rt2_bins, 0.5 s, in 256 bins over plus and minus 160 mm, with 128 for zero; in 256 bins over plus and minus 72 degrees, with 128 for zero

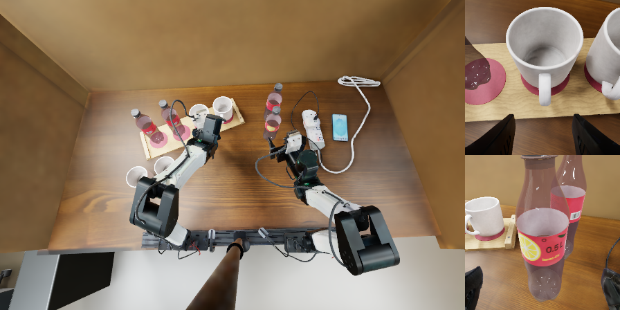R 397 -139 157, 92 32 -23, 33 -95 0, 93. L 452 179 121, 68 26 -68, 35 -94 -1, 44. Camera 56 25 879, 34 4 -94, 1 -100 -4

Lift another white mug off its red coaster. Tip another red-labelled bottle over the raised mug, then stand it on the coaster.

0 165 139 123 128 129 124 0 148 132 108 128 128 128 136
